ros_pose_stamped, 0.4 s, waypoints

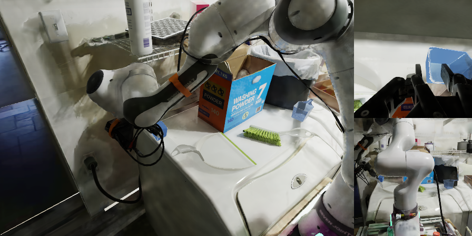R 562 227 48, 11 -56 -82, 99 13 4, 31. Camera 9 529 559, 66 -47 -58, -58 -81 0
pose: {position: {x: 0.5625, y: 0.2269, z: 0.0484}, orientation: {x: 0.633, y: 0.714, z: -0.183, w: 0.238}}
gripper: {position: 0.0307}

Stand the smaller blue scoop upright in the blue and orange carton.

pose: {position: {x: 0.5665, y: 0.2183, z: 0.0245}, orientation: {x: 0.635, y: 0.715, z: -0.174, w: 0.235}}
gripper: {position: 0.0275}
